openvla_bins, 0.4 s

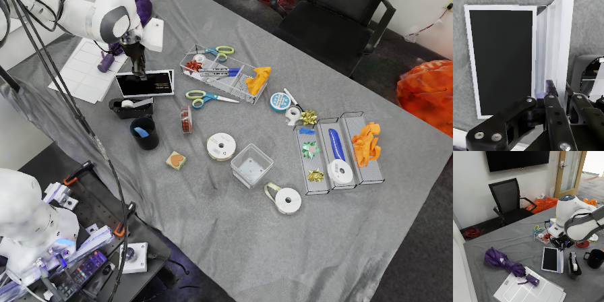R -297 -271 1118, 3 53 85, 6 84 -53, 11. Camera 985, 0 -45 -89

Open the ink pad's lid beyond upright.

128 128 128 142 127 128 0
